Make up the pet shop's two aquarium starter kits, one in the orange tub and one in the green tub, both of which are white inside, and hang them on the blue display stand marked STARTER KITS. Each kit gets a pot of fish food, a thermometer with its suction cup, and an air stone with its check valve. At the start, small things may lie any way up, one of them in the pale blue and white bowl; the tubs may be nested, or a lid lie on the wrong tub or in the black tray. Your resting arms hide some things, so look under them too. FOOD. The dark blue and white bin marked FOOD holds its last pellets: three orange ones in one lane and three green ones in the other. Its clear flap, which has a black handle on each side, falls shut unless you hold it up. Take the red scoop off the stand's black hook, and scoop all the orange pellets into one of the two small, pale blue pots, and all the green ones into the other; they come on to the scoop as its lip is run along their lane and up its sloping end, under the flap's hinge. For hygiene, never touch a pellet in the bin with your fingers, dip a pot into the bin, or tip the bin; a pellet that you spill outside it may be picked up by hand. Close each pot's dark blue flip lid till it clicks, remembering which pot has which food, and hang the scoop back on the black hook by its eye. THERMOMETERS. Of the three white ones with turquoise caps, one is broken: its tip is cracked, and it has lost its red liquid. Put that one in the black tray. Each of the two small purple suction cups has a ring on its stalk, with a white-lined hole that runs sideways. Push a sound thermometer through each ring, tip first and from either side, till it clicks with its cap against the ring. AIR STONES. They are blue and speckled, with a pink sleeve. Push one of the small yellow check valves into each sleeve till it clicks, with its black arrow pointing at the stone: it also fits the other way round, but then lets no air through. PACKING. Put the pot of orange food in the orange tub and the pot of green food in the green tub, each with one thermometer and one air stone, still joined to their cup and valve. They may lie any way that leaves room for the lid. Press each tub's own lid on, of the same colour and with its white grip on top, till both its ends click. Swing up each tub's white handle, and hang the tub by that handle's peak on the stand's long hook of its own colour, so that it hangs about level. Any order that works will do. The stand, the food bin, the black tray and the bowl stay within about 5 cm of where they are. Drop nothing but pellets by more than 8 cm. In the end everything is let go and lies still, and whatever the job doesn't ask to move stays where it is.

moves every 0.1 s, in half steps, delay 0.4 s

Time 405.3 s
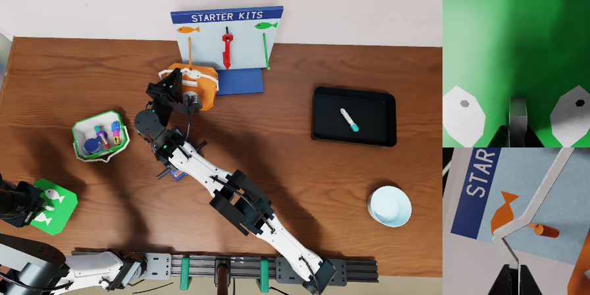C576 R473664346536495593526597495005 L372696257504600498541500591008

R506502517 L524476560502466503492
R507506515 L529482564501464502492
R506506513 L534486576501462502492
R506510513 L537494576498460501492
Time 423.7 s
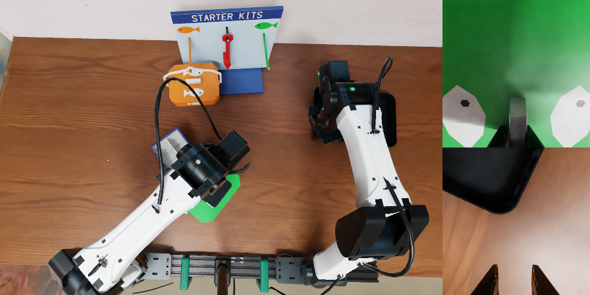C576 R572680308520598505529499404018 L492671269498600498577501436009

L583542525502554499492
L583546530502554499492
L559534526502538499492
L559536526502538499492
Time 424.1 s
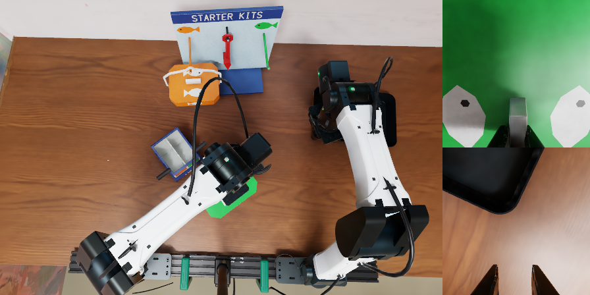C576 R572680308520598505529499404018 L504677271498600499555500416009

L564538530502538496492
L559536526502534496492
L552540521499532498492
L548536519499528498492
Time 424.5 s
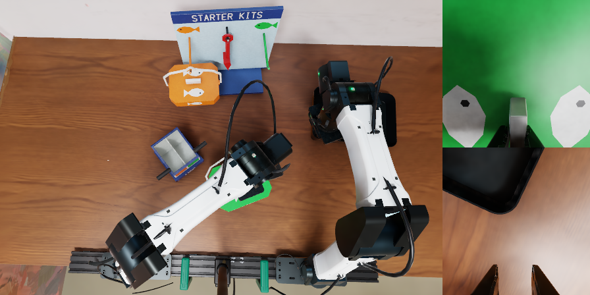C576 R572680308520598505529499404018 L515683274497600499533500406009

L543528520501524497492
L535532513501518497492
L529532512502512496492
L525532510501508497492
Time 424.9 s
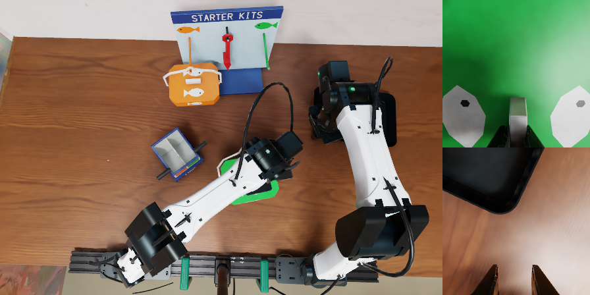C576 R572680308520598505529499404018 L522689277497600500517500401009

L518528505
L512530504
L512530504
L512532504
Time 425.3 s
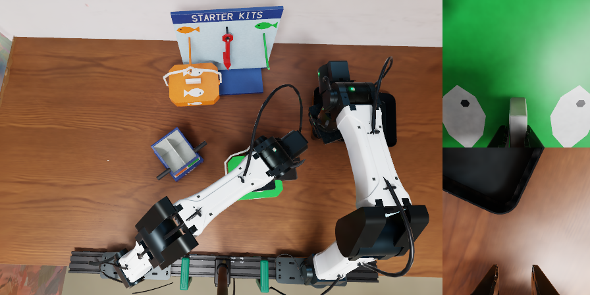C576 R572680308520598505529499404018 L526692279499600501508501400009

L507536500
L502540496
L500538496
L500532496
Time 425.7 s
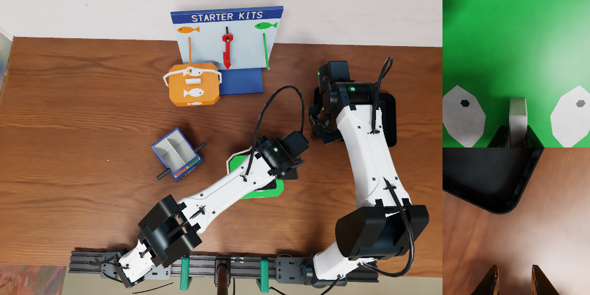C576 R572680308520598505529499404018 L527694279499600501506501400009

L500528496
L501526497
L501526497
L502526496
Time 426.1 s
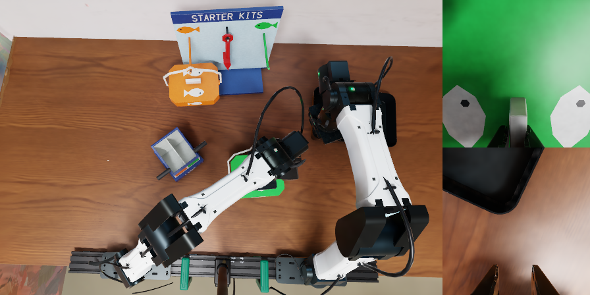C576 R572680308520598505529499404018 L528696280500600502506502400009

L501522497
L500514496
L501506497
hold
hold
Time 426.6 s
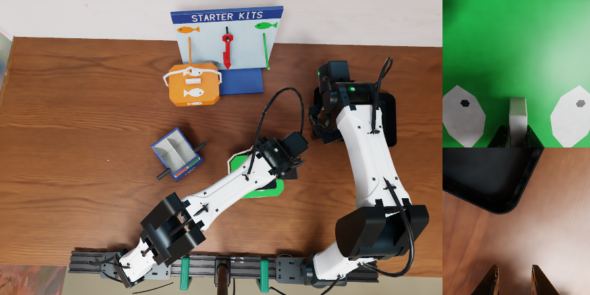C576 R572680308520598505529499404018 L528697280499600501506501400009

hold
hold
hold
hold
